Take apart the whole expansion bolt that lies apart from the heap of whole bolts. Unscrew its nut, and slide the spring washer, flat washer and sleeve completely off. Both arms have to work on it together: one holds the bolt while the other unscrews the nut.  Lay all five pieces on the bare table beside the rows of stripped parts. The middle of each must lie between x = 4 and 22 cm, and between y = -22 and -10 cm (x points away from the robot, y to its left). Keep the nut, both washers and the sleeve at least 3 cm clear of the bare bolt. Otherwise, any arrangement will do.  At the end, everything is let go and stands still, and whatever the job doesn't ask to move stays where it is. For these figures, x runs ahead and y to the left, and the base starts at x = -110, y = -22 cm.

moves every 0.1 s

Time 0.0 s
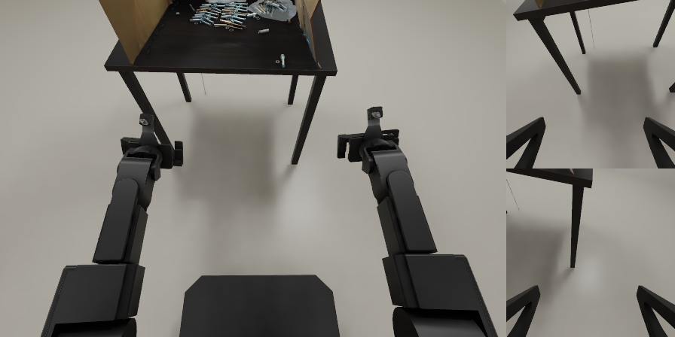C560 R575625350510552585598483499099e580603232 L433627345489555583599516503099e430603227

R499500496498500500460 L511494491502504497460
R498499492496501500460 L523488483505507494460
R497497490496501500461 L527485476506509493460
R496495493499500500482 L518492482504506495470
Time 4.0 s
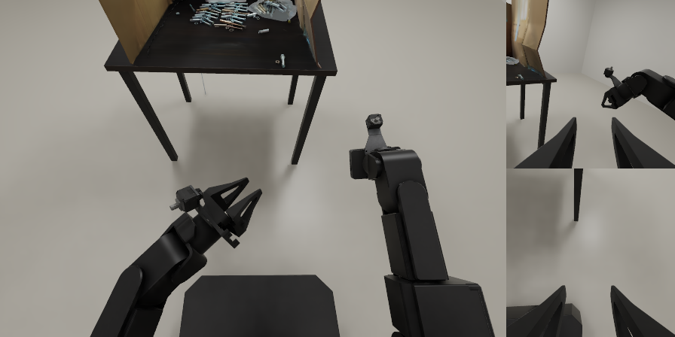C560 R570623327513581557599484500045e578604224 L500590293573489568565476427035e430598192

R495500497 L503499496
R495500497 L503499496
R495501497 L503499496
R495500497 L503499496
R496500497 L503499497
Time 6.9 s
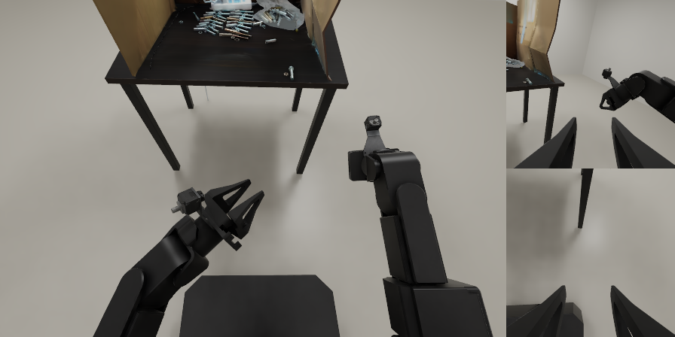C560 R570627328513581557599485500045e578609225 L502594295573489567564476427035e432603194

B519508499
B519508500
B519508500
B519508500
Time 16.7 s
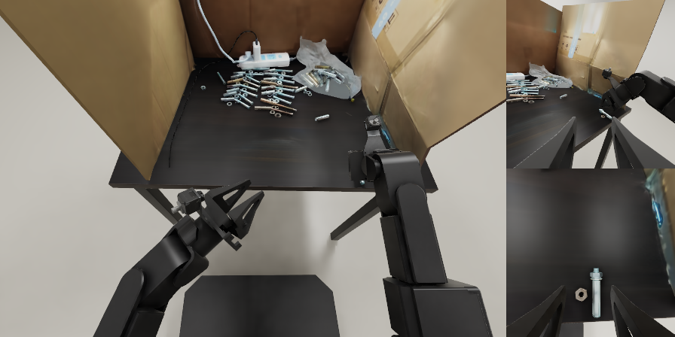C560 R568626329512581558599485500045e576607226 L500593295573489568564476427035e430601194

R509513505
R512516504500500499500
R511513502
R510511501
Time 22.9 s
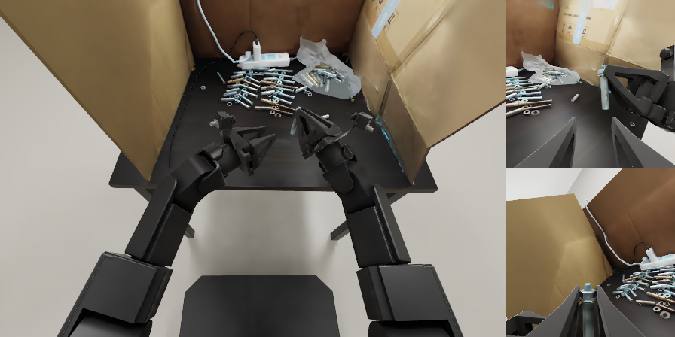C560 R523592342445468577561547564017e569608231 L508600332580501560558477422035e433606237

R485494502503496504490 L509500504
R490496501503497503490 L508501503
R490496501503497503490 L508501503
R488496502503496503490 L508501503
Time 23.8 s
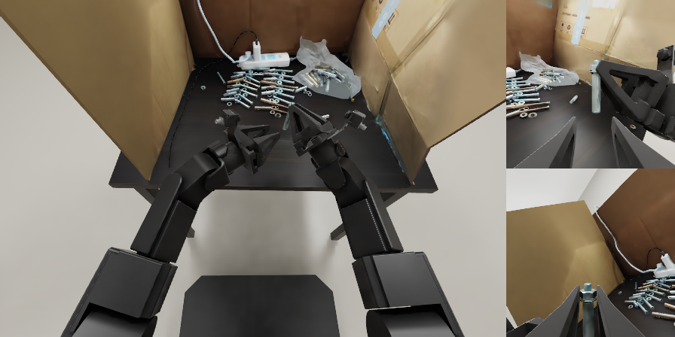C560 R520590343443461572555547569017e569608236 L510600334580501560558477422035e435607238

R494498499 L504501501
R496498500 L502501501
R497498500
R498498500
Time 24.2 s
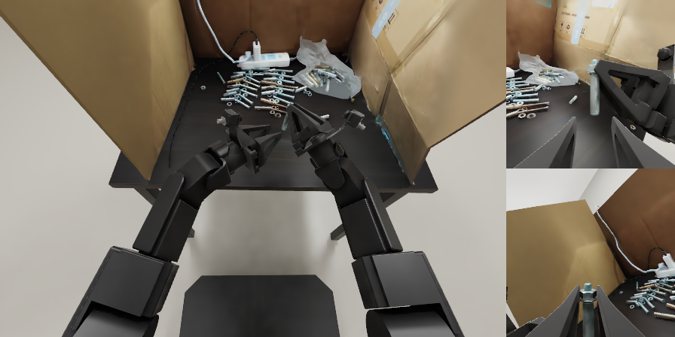C560 R519590343443461572555547569017e569608236 L511601334580501559558477422035e435607239

R498499500
hold
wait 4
L505500503
L508500506
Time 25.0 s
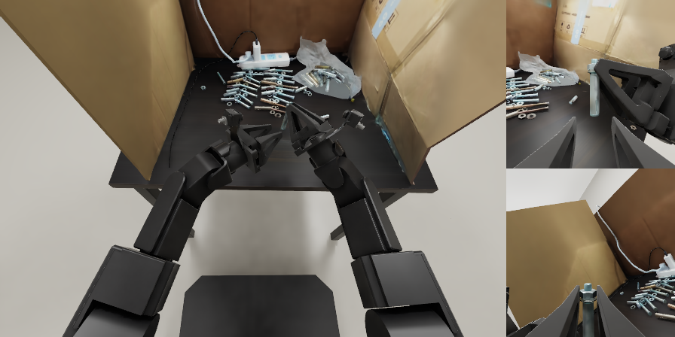C560 R518589343443460572554547569017e569608236 L512601335580501559558477422035e436607239

L510500506
L505501503
L503502503
L504502504
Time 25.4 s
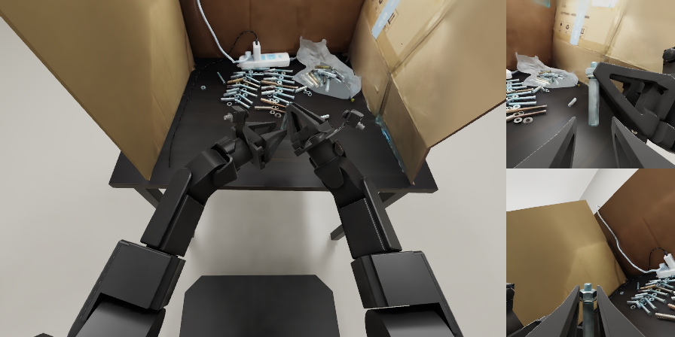C560 R518589343443460572554547569017e569608236 L514601336580500559558477422035e438607242

L506501505
L507500504
L505501503
L503501502
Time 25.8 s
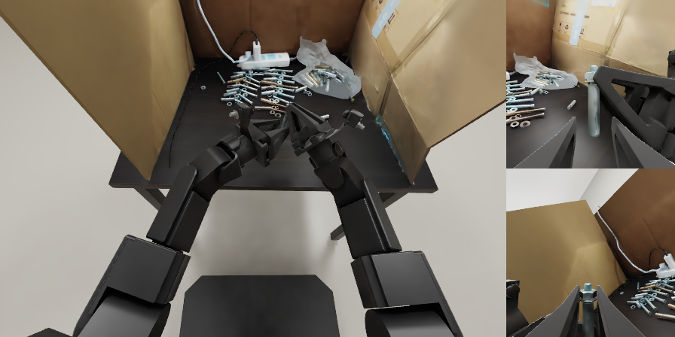C560 R518589343443460572554547569017e569608236 L517600338580500559558476422035e440606243

hold
hold
hold
hold
L499501500500500500465
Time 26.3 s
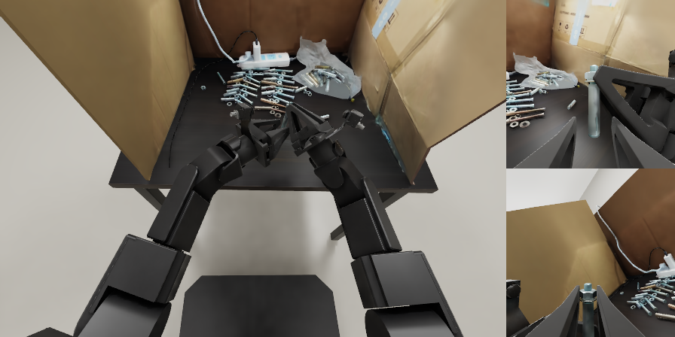C560 R518589343443460572554547569017e569608236 L517601338580500559558476422028e440606244

L499501500500500500465
L500501500500500501479
L500501500500500501490
L500500500500500500490
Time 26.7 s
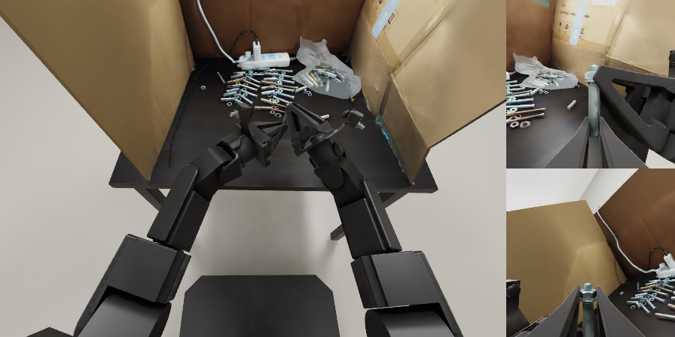C560 R518589343443460572554547569017e568608236 L517601338580500559558477422010e440606244

L499500499500500500490
R500500500500500500516
R500500500500500500516
R500500500500500500514
hold
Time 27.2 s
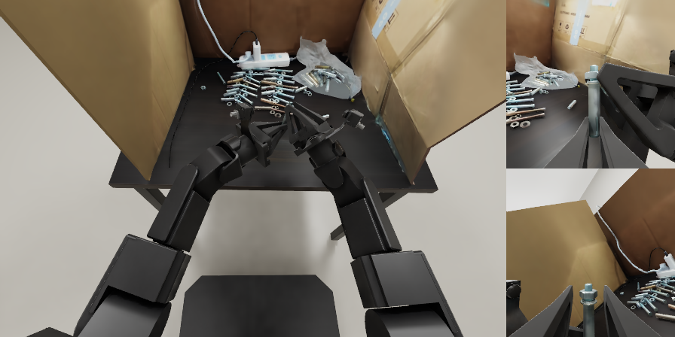C560 R518589343443460572554547569031e569608236 L517601338580500559558477422010e440606244

hold
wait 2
R509507489
R518513478
R522519475
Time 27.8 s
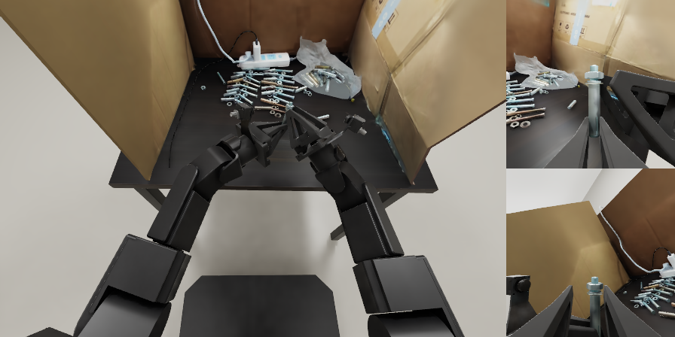C560 R520591338442459571553547571031e570608233 L517601338580500559558477422010e439606244

R519517485491500502509 L500501504508502504490
R512506497485498506509 L500502509515504508490
R506501499485497507505 L498504513516505510490
R505500498485497508500 L494505515516505510490
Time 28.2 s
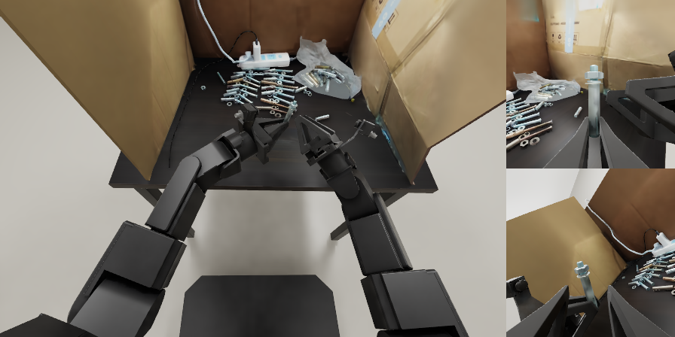C560 R525594338443469577546566560039e572608228 L518600341583496555555499416010e436604250

R504505497484497508500 L496506512516505509490
R501503496485496508500 L497507513516505510490
R500501497485496509500 L497506513516504510490
R500501497485497509500 L496504513517504510490
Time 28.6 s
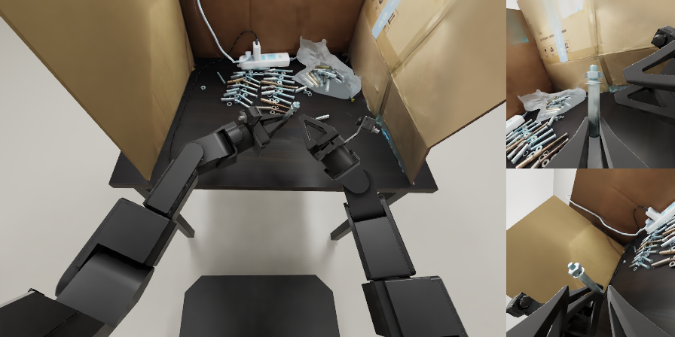C560 R526596339442482580534584543039e571608226 L518601344588495548547527416010e431599259

R500501496484498509500 L496505512517504509490
R502501496484498509500 L496505513517504509490
R503498497485499510500 L496506513517504508490
R505499499485500509500 L495505513517504508490
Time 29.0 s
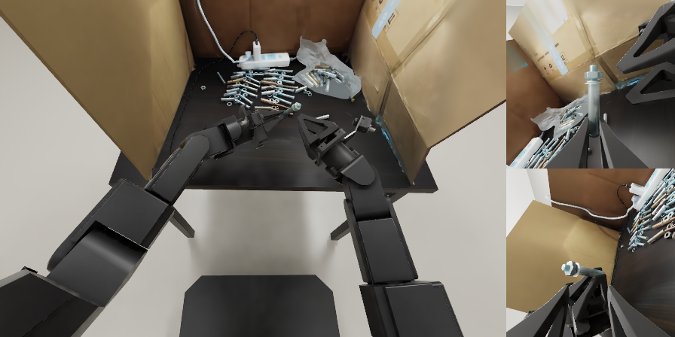C560 R525598340441495581520596521039e569609225 L518602348591493541538553424010e429594267

R505498499486501509500 L495507513516504508490
R506498499486501510500 L495506513517504508490
R506497500485502510500 L495506513517503508490
R506497501485503509500 L495506513517503507490
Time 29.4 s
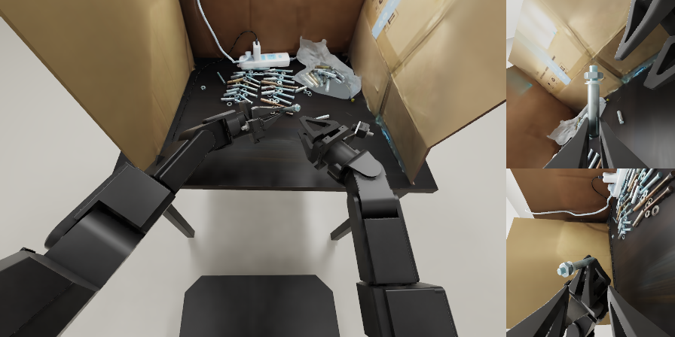C560 R526602339442509581507600494039e565609225 L518603352594491533528575440010e428590274

R505493502487502510500e499500507 L495507513518504507490
R505492504487503510500e501500510 L496507514518504507490
R507495504486503507500 L498506513517503506490
R507495503486502508500 L499506512517503505490
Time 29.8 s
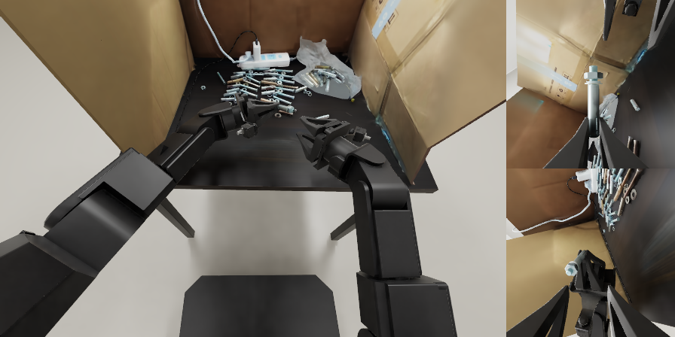C560 R526603340442521579494595470039e563609229 L515604357596492527518591463010e429586280

R504494508492502506500 L503505508512504504490
R499494510498502504500 L504504507506502503490
R497500509497501503500 L503501505505502502490
R498504507496501502500e505499508 L503501503505502501490
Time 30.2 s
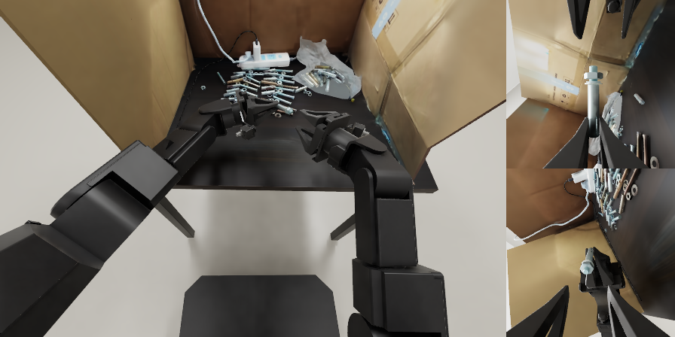C560 R525600343442522579487593465039e561609233 L515605359597492523514595472010e432584284

R500504507497501502500e507499508 L504501503505502501490
R499507505497500500500 L504500503504502502490
R500508506496500501500 L504500503504501502490
R499506505497500501500 L503498502504501501490
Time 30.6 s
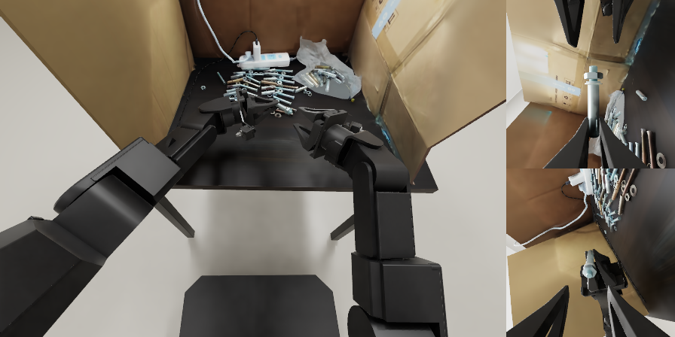C560 R524600345442523578486591462039e561609236 L515606360597493522512597478010e433583285

R501504503496501503500 L504499501
R501505500494502507500e501500501 L504499500
R502502501496502505500e502500500 L505498500
R506505501 L505498500
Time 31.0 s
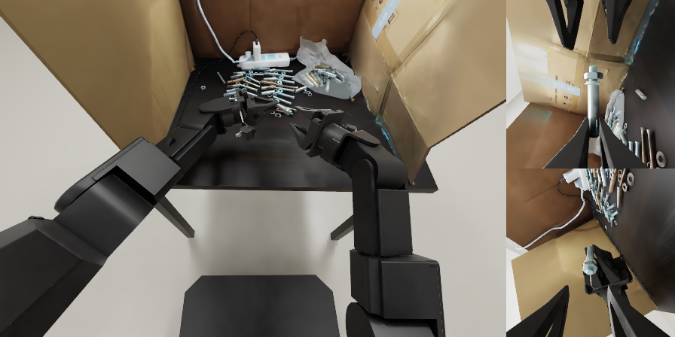C560 R522600345441523577479588458039e561609237 L515606361597493522512597478010e433583285

R506504502 L505498500
R505504501 L503498500
R505504501
R506504501
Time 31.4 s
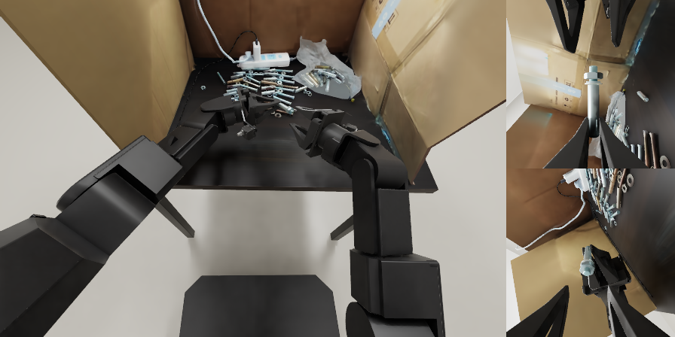C560 R523600345441523577479588458039e561609237 L516605361597493521512597479010e434582286

R505503501
R504503501
R503502501
R502502500
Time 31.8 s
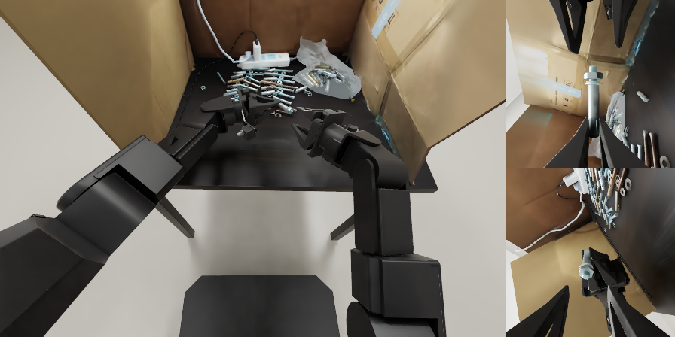C560 R524601346442524578479588457039e561609237 L516605361597493521512597479010e434582286

hold
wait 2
R498501505
R496502509
R495502510501501501500
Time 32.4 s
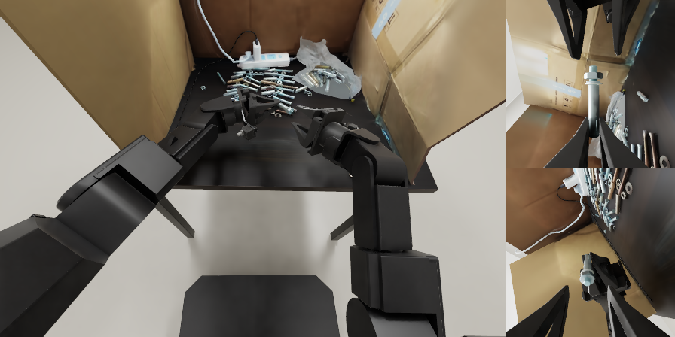C560 R524601348442524578480588458039e561609238 L516605361597493521512597479010e434582286

R494502505
R493504503e506499504
R492502505e507499506
R490502505
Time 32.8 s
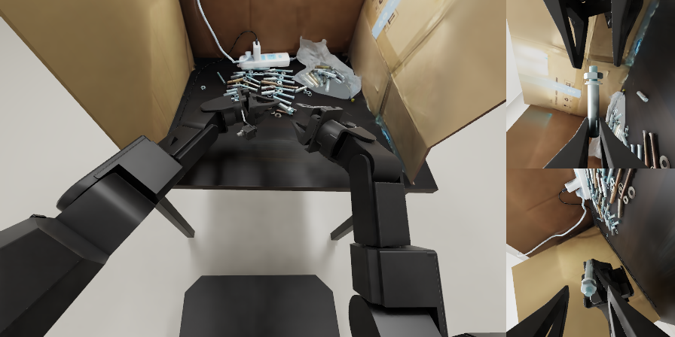C560 R524602350444524579478588458039e562608240 L516605361597493521512597479010e434582286

R493502506
R492502504
R493501502
R493499500
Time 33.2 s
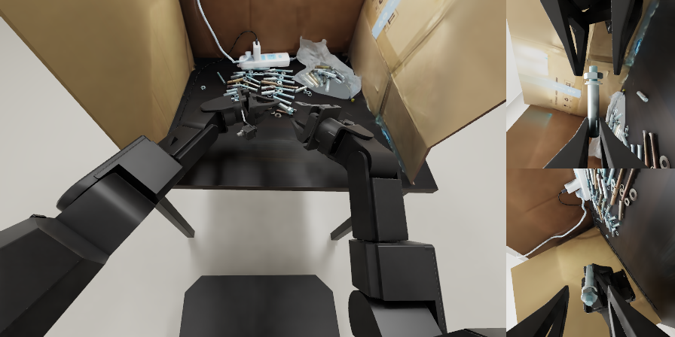C560 R523603352444524579478588458039e562608241 L516605361597493521512597479010e434582286

R493499499
R493498499
R493499499
R493498499
R496499500
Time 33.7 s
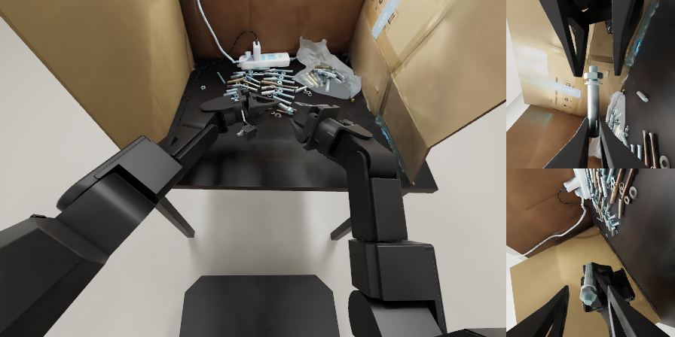C560 R523603352443524579479588458039e562608241 L516605361597493521512597479010e434582286

R497499500
R498500500
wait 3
R496500500
R493499499499501499500
R494499499
R497497499501499500461
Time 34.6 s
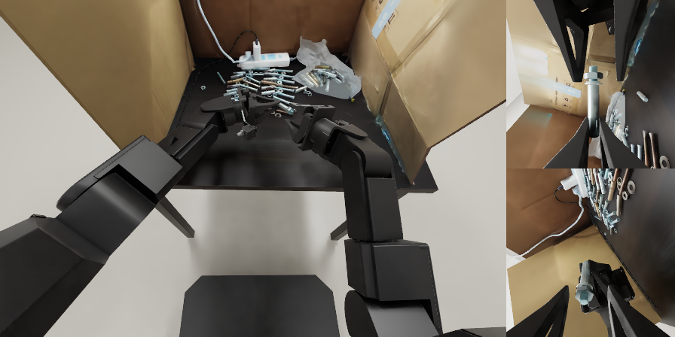C560 R520604352443525579479588457032e561608242 L516605361597493521512597479010e434582286

R501498500501500500461e506500501
R502498500501500500476
R501498499501499499485
R502499499500500499485
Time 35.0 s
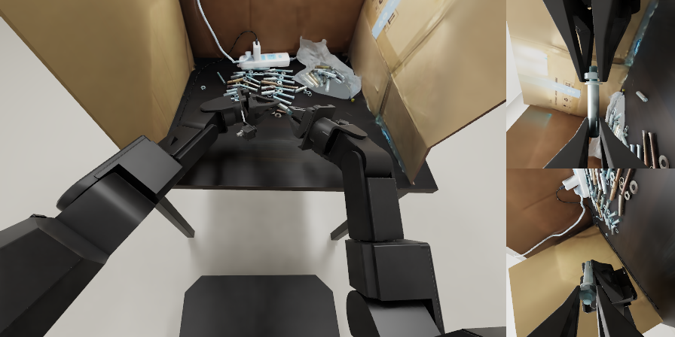C560 R520603352444524579478588458016e563608242 L516606360598493521511597479010e434582286

R501499500500500500485
R501500499513494482490
R501501500526489463490
R501504497529486457490 L500503499
